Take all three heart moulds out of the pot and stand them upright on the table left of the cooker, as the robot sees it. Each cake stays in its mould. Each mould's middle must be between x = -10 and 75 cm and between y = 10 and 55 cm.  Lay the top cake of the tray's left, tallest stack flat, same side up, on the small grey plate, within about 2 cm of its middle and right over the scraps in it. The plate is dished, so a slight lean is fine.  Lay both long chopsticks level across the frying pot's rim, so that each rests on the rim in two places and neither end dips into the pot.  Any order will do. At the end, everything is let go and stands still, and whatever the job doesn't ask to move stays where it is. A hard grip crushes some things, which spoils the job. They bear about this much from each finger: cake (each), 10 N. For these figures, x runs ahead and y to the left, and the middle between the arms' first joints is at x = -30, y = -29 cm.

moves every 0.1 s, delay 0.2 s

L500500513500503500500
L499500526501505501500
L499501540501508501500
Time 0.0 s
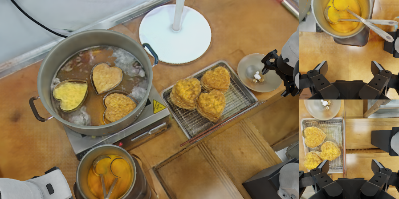C567 R600696350503600497549496413085e658608250 L438691257501600502552501415085e500608155

L499502550501510501500
L499504553500511500500
L499505555500511500500
L498505557500511500500
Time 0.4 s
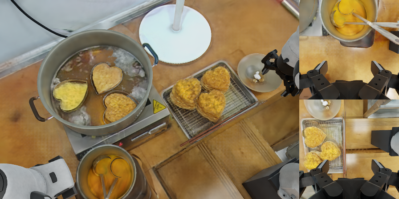C567 R600696350503600497549496413085e658608250 L438690268499600504545505411085e495605161

L498504557501511500500
L498504558501512500500
L498503558501512500500
L499503557501512500500
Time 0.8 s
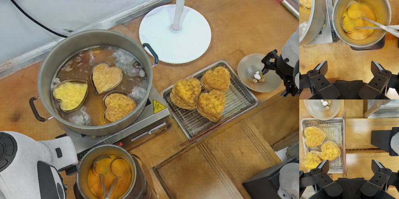C567 R600696350503600497549496413085e658608250 L437690281498600505537506407085e490602171

L499504557501511500500
L498504558501511500500
L498504557501511500500
L498504558501512500500
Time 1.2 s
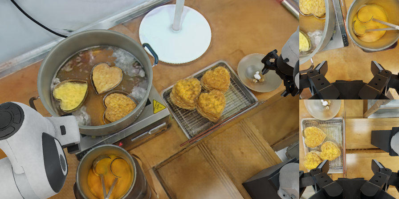C567 R600696350503600497549496413085e658608250 L437690295497600507527507404085e484600183

L497504558501512500500
L497504558501512500500
L497505559501512501500
L497505559501512501500
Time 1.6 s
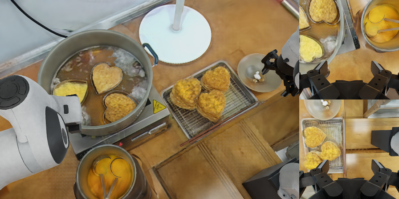C567 R600696350503600497549496413085e658608250 L437690310497600509516509402085e479601195

L497505559501512501500
L496505559501512502500
L495504559501511502500
L495504558500511502500
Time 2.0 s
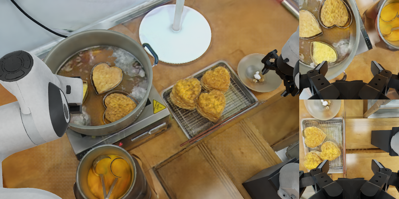C567 R600696350503600497549496413085e658608250 L437690325498599511505511401085e474603206

L495504556500511502500
L495505551499511502500
L496504544499510502500
L496504537498509502500
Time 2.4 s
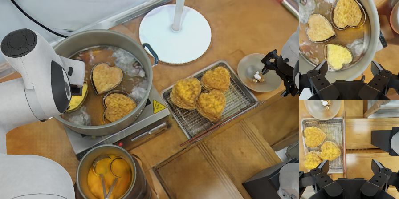C567 R600696350503600497549496413085e658608250 L436691340498599514495514401085e471607218

L496503527498507502500
L496503522498505502500
L497502519498505502500
L497502516498504502500
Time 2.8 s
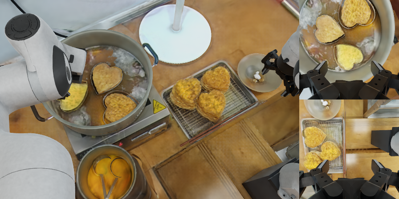C567 R600696350503600497549496413085e658608250 L435691350498599515488514402085e468612226

L498502515498504502500
L498503513498504501500
L498503513498504501500
L498504512498504501500
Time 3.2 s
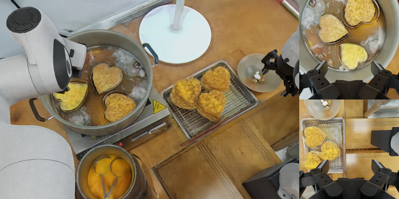C567 R600696350503600497549496413085e658608250 L435691354498599515485515402085e467614229

L498503510498503501500
L498503507498503501500
L499503504498502501500
L499503502498502501500
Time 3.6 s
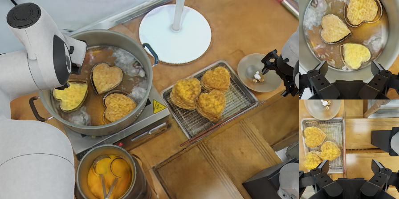C567 R600696350503600497549496413085e658608250 L435691357498599515483515403085e466616232

L499503501498502501500
L499503501498502501500
L499503501
L499502501
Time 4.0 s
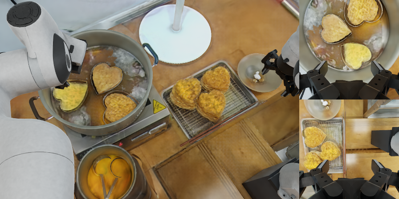C567 R600696350503600497549496413085e658608250 L435691358498599515482515403085e466617233

hold
hold
hold
hold
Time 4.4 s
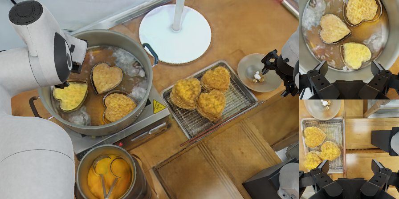C567 R600696350503600497549496413085e658608250 L435692358498599514481513403085e466617233

hold
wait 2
L499511509498499501460
L499522520497499502460
L499522521497499502460
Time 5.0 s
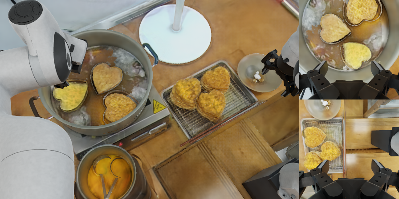C567 R600696350503600497549496413085e658608250 L434692358498599514481513403082e465618235

L500529528497498502460
L500532533496498503460
L499532535496498503460
L498536536496497504466
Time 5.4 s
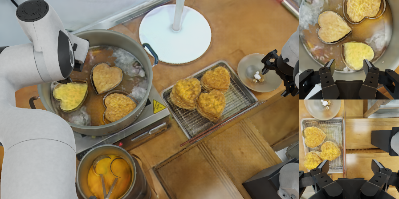C567 R600696350503600497549496413085e658608250 L434698362496599510480509403052e464623240

L497540535497497504475
L496541532497497504484
L496543525497497504493
L496541519498497504500
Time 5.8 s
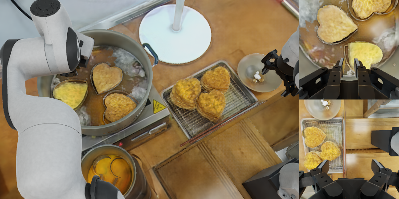C567 R600696350503600497549496413085e658608250 L433709370494600506479504402017e463634249

L496536514498497504500
L497528511499498504500
L498521509500498503500
L498516508501498503500
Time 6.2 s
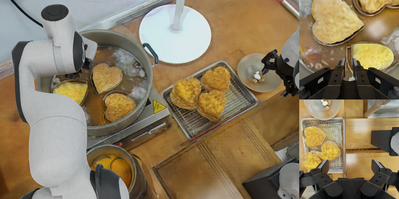C567 R600696350503600497549496413085e658608250 L432722374493600502480501402014e462644255

L499514508501498503500
L499512508501498503500
L500509508502498503500
L500508508502498503500
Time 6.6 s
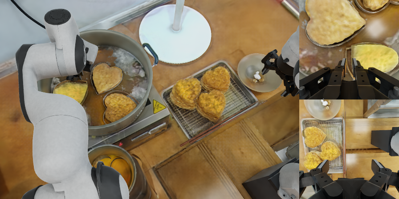C567 R600696350503600497549496413085e658608250 L431727374492600500480499402014e461648257

L500508508502498503500
L499509509502498503500
L499511509503498503500
L499509509503498503500
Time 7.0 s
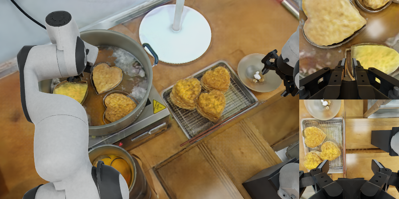C567 R600696350503600497549496413085e658608250 L431730374493600499480498402014e461649258

L500506508503498503500
L501503507503498503500
L501501507503498503500
L501501507502499503500
